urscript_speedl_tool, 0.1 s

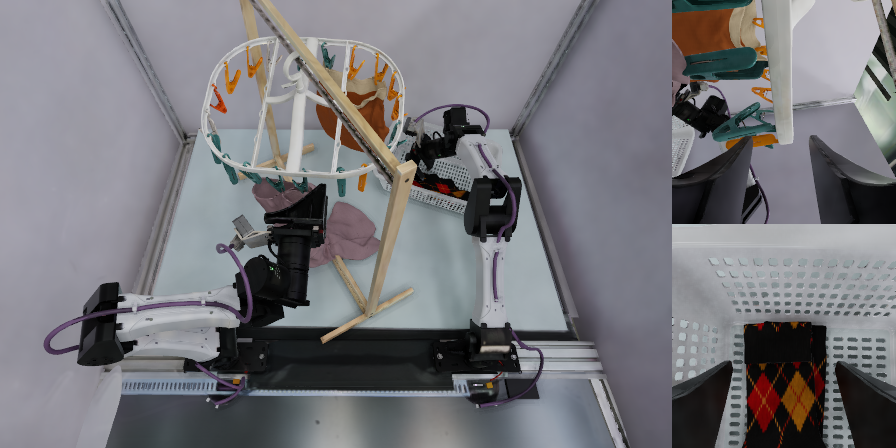R 206 891 744, -75 59 28, 35 0 94, 85. L -41 562 395, 6 -18 98, -1 -98 -18, 47. Camera 967, -1 86 51, 100 2 0

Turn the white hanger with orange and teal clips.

speedl(in_tool([-0.020, 0.001, 0.021, 0.06, -0.03, -0.05]), a=5) # right
rq_move(0) # right
speedl(in_tool([0.000, 0.000, 0.000, 0.00, 0.00, 0.00]), a=5) # left
rq_move(116) # left
